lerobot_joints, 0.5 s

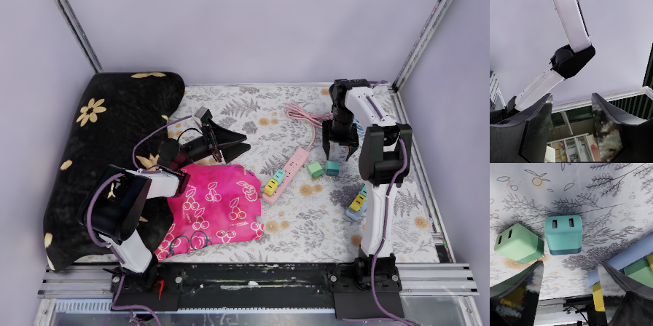R joints 4 131 113 -78 3 12, 381 -275 69, -10 -6 -99, -12 -99 7, 57. L joints -21 98 37 81 47 -110, 298 30 276, 32 -92 23, -2 23 97, 43. Camera -178 19 964, 51 1 -86, 0 -100 -1
{"right_j1.pos": 4.3, "right_j2.pos": 131.2, "right_j3.pos": 112.6, "right_j4.pos": -78.2, "right_j5.pos": 3.1, "right_j6.pos": 12.0, "right_grip.pos": 65, "left_j1.pos": -21.4, "left_j2.pos": 97.5, "left_j3.pos": 37.5, "left_j4.pos": 80.6, "left_j5.pos": 47.0, "left_j6.pos": -109.8, "left_grip.pos": 50}

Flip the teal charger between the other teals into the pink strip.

{"right_j1.pos": 3.9, "right_j2.pos": 130.8, "right_j3.pos": 112.4, "right_j4.pos": -78.3, "right_j5.pos": 1.2, "right_j6.pos": 10.9, "right_grip.pos": 66, "left_j1.pos": -21.4, "left_j2.pos": 97.5, "left_j3.pos": 37.5, "left_j4.pos": 80.6, "left_j5.pos": 47.0, "left_j6.pos": -109.8, "left_grip.pos": 51}
